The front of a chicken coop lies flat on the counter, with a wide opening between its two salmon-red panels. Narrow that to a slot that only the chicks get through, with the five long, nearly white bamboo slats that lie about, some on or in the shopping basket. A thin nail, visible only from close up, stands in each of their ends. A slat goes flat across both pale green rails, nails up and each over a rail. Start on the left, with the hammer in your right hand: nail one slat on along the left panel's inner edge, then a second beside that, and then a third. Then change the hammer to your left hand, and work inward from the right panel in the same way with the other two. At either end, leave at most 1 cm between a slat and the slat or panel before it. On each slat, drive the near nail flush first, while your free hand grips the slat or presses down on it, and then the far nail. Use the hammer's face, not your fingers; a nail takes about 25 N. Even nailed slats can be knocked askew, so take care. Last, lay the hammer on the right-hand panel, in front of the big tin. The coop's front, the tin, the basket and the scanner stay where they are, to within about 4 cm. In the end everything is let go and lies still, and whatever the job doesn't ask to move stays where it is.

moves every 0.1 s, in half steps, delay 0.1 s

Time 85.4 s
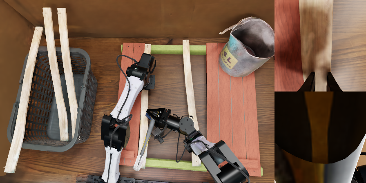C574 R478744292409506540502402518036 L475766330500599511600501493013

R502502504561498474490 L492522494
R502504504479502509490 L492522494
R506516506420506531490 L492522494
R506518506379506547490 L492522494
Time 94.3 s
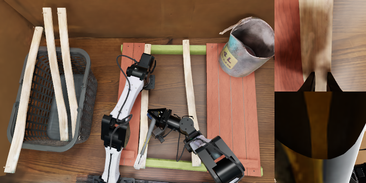C574 R479748293409507541510408537036 L475766330500599511600501493013

R496490496604492458490 L492522494
R494488494637490444490 L492522494
R494488494563494476490 L492522492
R494488494483496511490 L494522494
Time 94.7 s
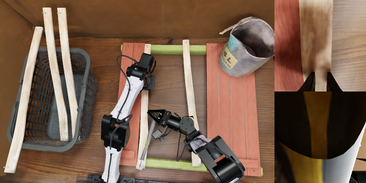C574 R479748294409506541494400502036 L475766330500599511600501493013

R496494496432500532490 L492522492
R496492496391502550490 L492522492
R496492496453500525490 L494522492
R496492496527496490490 L492522492
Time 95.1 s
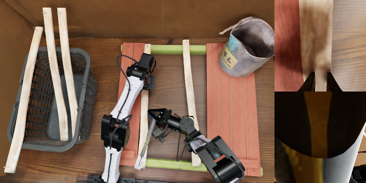C574 R479748293409507541508406534036 L475766330500599511600501493013

R496494496596492460490 L492522492
R496496496631492444490 L494522492
R496496496561494476490 L494522492
R496496496481498511490 L492522492
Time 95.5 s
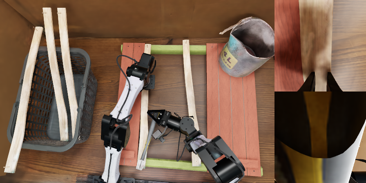C574 R479748293409506541494400500036 L475766330500599511600501493013

R496498496430500532490 L492522492
R496498498389502551490 L492522492
R496492498451500525490 L494522492
R496492498527496490490 L492522492
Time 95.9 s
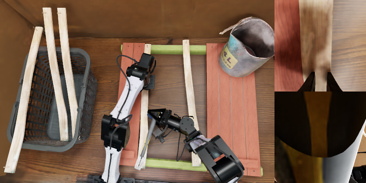C574 R479749293409507541508406534036 L475766330500599511600501493013

R496492498596494460490 L492522492
R496492498633492446490 L492522492494500502500
R496492498563496476490 L494522492
R496492496481498511490 L494522492
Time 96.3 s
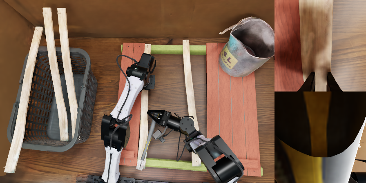C574 R479748293409506540494400500036 L475766330500599511600501493013

R496496498430502532490 L492522492
R496496498389504551490 L494522492
R496496498449502523490 L494522492
R496494500527498490490 L494522492
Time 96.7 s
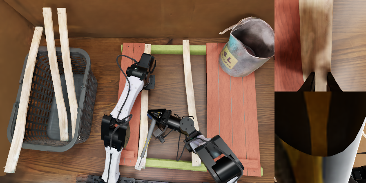C574 R479749293409506540508406534036 L475766330500599511600501493013

R496494500596496460490 L494522492
R496494498631494444490 L494522492
R496494498561496476490 L494522492
R496494498481500511490 L494522492
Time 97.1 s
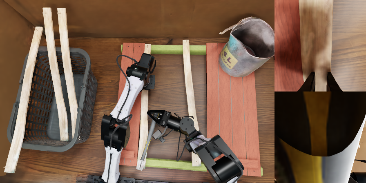C574 R479749293409506540493400500036 L475766330500599511600501493013

R496496498430502532490 L494522492
R496496498389504551490 L494522492
R496494498451502525490 L494522492
R496494498527498490490 L494522492
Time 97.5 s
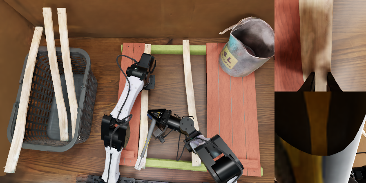C574 R479749293409506540508406534036 L475766330500599511600501493013

R496494498596494460490 L494522492
R496496498631492444490 L494522492
R496496498561496476490 L494522492
R496496498479500511490 L494522492
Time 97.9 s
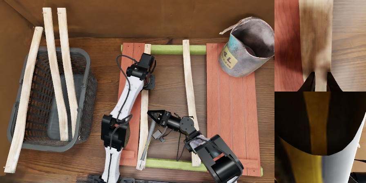C574 R479749293409506541493400500036 L475766330500599511600501493013

R496496498428502532490 L494522492
R496496498389504551490 L494522492
R496494498451500525490 L494522492
R496496498527498490490 L494522492
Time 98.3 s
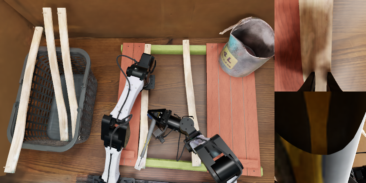C574 R479749293409506540508406534036 L475766330500599511600501493013

R496496498596494460490 L494522492
R496496498631494444490 L494522492
R496496498561496476490 L494522492
R496496498481500511490 L492522492
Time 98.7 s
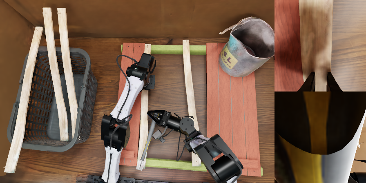C574 R479749293409506540493400500036 L475766330500599511600501493013

R496498498428502532490 L494522492
R496496498387504551490 L494522492
R496492498451502525490 L494522492
R498494498527498490490 L494522492
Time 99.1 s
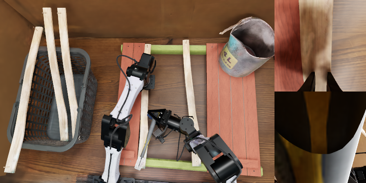C574 R479750293409507540508406534036 L475766330500599511600501493013

R498494498596494460490 L494522492
R496494498631492444490 L494522492
R496494498561496476490 L494522492
R496494498481500511490 L494522492
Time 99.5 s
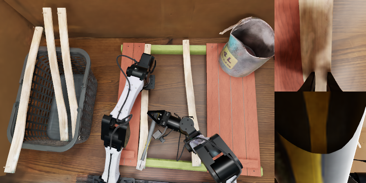C574 R479750293409507540493400500036 L475766330500599511600501493013

R496496498430502534490 L494522492
R496494498389504551490 L494522492
R496492498451502525490 L494522492
R496490498528498492490 L494522492
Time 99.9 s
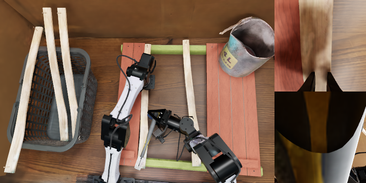C574 R479751293409507540508406534036 L475766330500599511600501493013

R496490498596494462490 L494522492
R496492498633492446490 L494522492
R496492498563496476490 L494522492
R496492496481500511490 L494522492
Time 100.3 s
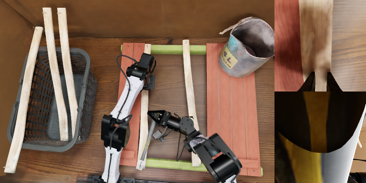C574 R479750293409506540493400500036 L475766330500599511600501493013

R496496498428502532490 L494522492
R496496498389504551490 L494522492
R496496498451500523490 L494522492
R496496498527498490490 L494522492
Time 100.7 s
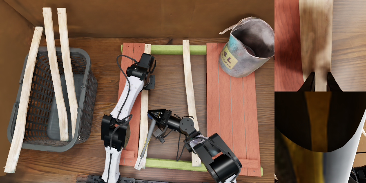C574 R479751293409506540508406533036 L475766330500599511600501493013

R496496498596494460490 L494522492
R496496498631494446490 L494522492
R496496498561496476490 L494522492
R496496498479500511490 L494522492
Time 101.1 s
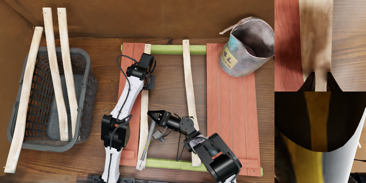C574 R479750293409506540493400499036 L475766330500599511600501493013

R498498498471500514490 L494522492
R498498498475500512490 L494522492
R496498498486500507490 L494522492
R496496498492500504490 L494522492
